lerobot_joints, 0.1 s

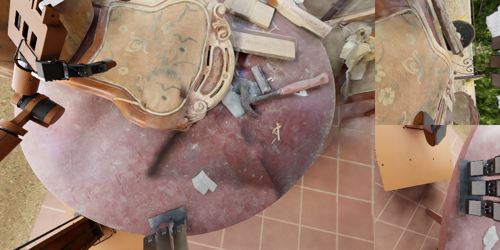R joints 109 -45 -130 -104 -43 -41 88, 227 -150 23, -19 -6 -98, -86 -46 20, 63, tips -133 -47 137, -168 -121 127, -146 -150 120, -119 -175 115. L joints -54 -107 -121 114 -157 -63 -27, 402 435 190, 55 4 -83, 53 75 39, 121, tips -132 38 143, -216 178 107, -191 209 105, -161 232 94. Camera 433 63 565, 11 18 -98, 87 -50 1
{"right_j1.pos": 108.5, "right_j2.pos": -44.8, "right_j3.pos": -129.8, "right_j4.pos": -103.5, "right_j5.pos": -42.9, "right_j6.pos": -41.2, "right_j7.pos": 88.2, "right_grip.pos": 55, "right_thumb_x.pos": -133.0, "right_thumb_y.pos": -46.5, "right_thumb_z.pos": 136.6, "right_index_x.pos": -167.9, "right_index_y.pos": -121.0, "right_index_z.pos": 127.4, "right_middle_x.pos": -146.1, "right_middle_y.pos": -149.9, "right_middle_z.pos": 119.9, "right_ring_x.pos": -118.9, "right_ring_y.pos": -174.6, "right_ring_z.pos": 114.6, "left_j1.pos": -54.3, "left_j2.pos": -107.1, "left_j3.pos": -120.6, "left_j4.pos": 113.6, "left_j5.pos": -157.0, "left_j6.pos": -62.8, "left_j7.pos": -27.4, "left_grip.pos": 100, "left_thumb_x.pos": -131.5, "left_thumb_y.pos": 37.6, "left_thumb_z.pos": 143.2, "left_index_x.pos": -216.3, "left_index_y.pos": 177.9, "left_index_z.pos": 106.6, "left_middle_x.pos": -191.0, "left_middle_y.pos": 208.5, "left_middle_z.pos": 105.3, "left_ring_x.pos": -161.0, "left_ring_y.pos": 232.4, "left_ring_z.pos": 93.9}

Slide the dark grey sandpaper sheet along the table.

{"right_j1.pos": 109.3, "right_j2.pos": -44.8, "right_j3.pos": -129.7, "right_j4.pos": -104.7, "right_j5.pos": -43.2, "right_j6.pos": -40.8, "right_j7.pos": 89.7, "right_grip.pos": 54, "right_thumb_x.pos": -133.1, "right_thumb_y.pos": -46.3, "right_thumb_z.pos": 136.8, "right_index_x.pos": -166.8, "right_index_y.pos": -120.5, "right_index_z.pos": 128.8, "right_middle_x.pos": -142.1, "right_middle_y.pos": -147.9, "right_middle_z.pos": 125.8, "right_ring_x.pos": -119.0, "right_ring_y.pos": -174.7, "right_ring_z.pos": 114.7, "left_j1.pos": -54.3, "left_j2.pos": -107.1, "left_j3.pos": -120.6, "left_j4.pos": 113.6, "left_j5.pos": -157.0, "left_j6.pos": -62.8, "left_j7.pos": -27.4, "left_grip.pos": 100, "left_thumb_x.pos": -131.5, "left_thumb_y.pos": 37.5, "left_thumb_z.pos": 143.2, "left_index_x.pos": -215.8, "left_index_y.pos": 177.5, "left_index_z.pos": 107.2, "left_middle_x.pos": -190.7, "left_middle_y.pos": 208.3, "left_middle_z.pos": 105.6, "left_ring_x.pos": -160.4, "left_ring_y.pos": 231.9, "left_ring_z.pos": 94.4}
